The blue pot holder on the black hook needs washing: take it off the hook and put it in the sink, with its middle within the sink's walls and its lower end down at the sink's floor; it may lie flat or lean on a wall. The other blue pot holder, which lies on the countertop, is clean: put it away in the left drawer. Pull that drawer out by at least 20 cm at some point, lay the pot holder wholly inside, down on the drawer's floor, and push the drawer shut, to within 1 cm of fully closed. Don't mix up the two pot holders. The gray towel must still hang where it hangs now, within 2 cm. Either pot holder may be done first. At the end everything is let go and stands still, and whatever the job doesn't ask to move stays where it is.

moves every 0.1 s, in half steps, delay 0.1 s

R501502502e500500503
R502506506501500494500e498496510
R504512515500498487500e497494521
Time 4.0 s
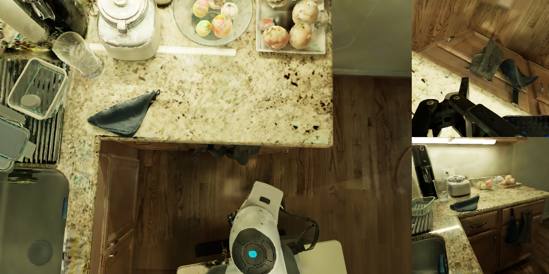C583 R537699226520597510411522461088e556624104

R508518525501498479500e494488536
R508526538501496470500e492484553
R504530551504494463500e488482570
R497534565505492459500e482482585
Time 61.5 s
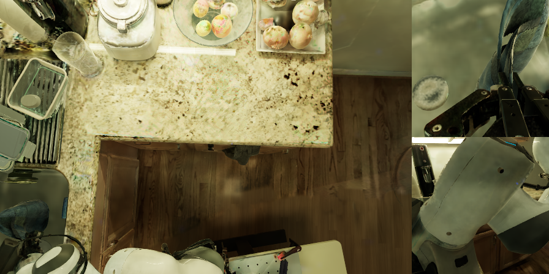C583 R347753191446579530547499588009e495674176

R475592469486496480491
R477596469486496480491
R479596468488496479491
R480570475490496485491
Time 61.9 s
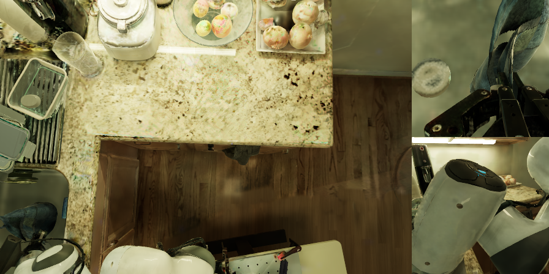C583 R346767188455586524546499589009e490684174

R481570477490496485491
R482572478490498485491
R484574477490498485491
R482578478493498488491
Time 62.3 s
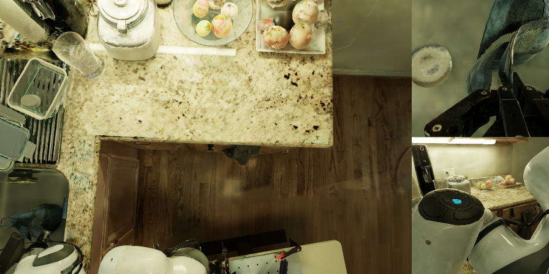C583 R345778185462590521546499589009e485693170

R483582480492498491491
R484566487495498494491
R486548493
R486524496499498498540
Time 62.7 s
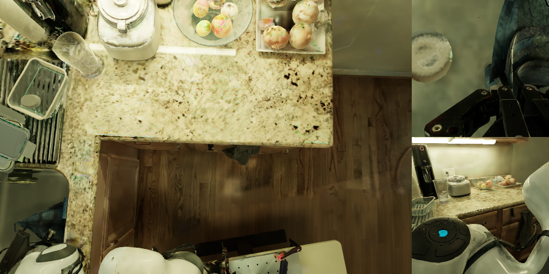C583 R345789183466592518546500589008e483701166

R489506496498498501540
R488496495498496501540
R489494493500496500531
R497476487500496500522
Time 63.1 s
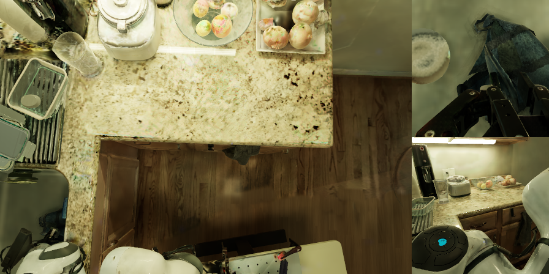C583 R344791184466592518547500588032e482704165

R503462482498496501513
R514426483501496502509
R525394487503498503505
R525368502505498506517
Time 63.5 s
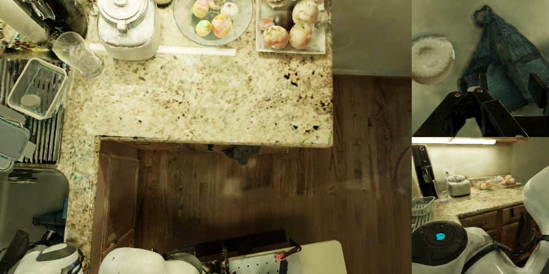C583 R343787183464592517546501589053e482702165

R525358518506498508513
R524362529508500509524
R523370531509500511515
R522396521508500509519
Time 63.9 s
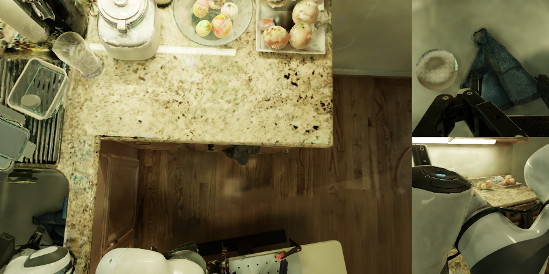C583 R342764188458589520545501589076e486689170

R520418512506500508511
R518452500
R518478493
R517494489
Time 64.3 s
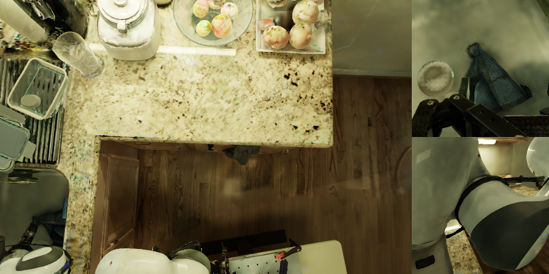C583 R343753190456587522546500589087e489683172

R515498490
R514496491
R513494494
R513496494
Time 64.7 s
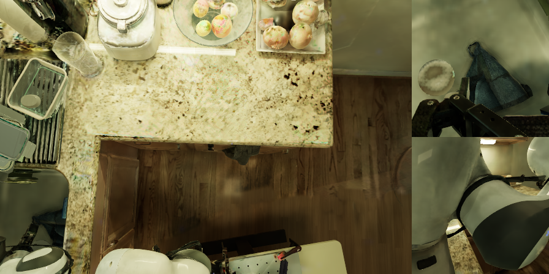C583 R343753190456587522546501589087e490681173

R512498493
R509502492
R505504493
R500504497
